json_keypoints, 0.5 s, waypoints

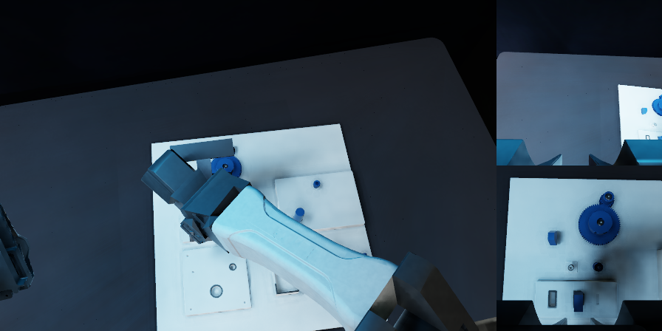R 371 1 56, 41 -4 -91, -9 -100 1, 27. L 340 247 251, 77 1 -63, 1 -100 -1, 31. Camera 152 -4 769, 41 -10 -91, -23 -97 0
{"right": {"points": [321.8, 5.8, 164.9, 373.1, 24.0, 55.4, 368.7, -22.8, 55.6]}, "left": {"points": [247.4, 245.3, 327.3, 340.4, 220.9, 251.0, 340.1, 272.3, 251.5]}}

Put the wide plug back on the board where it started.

{"right": {"points": [337.9, 6.2, 148.6, 391.1, 24.3, 39.9, 386.0, -22.7, 39.9]}, "left": {"points": [247.3, 245.4, 327.2, 340.3, 221.0, 250.8, 340.0, 272.3, 251.3]}}
